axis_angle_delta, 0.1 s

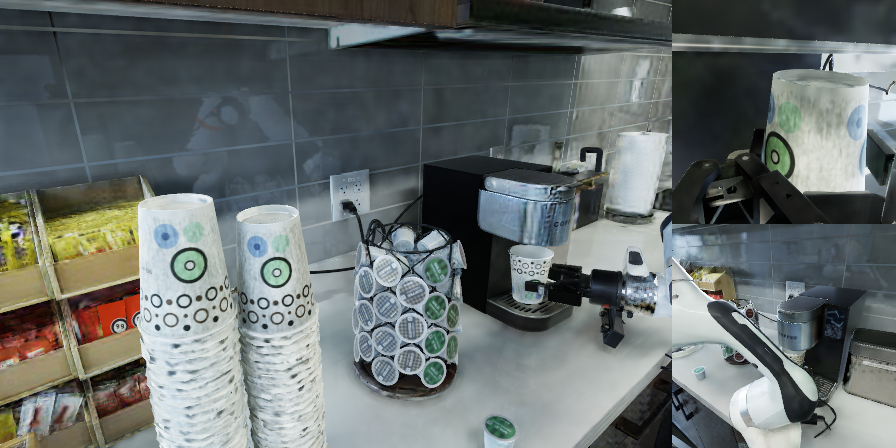R 588 -284 105, 89 45 -6, -45 89 -2, 72. Camera 147 495 514, 80 -51 -32, -54 -84 -4

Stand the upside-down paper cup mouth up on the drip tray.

position: 0.5 -0.5 -0.5; rotation: 0.28 0.53 -0.80 1.8
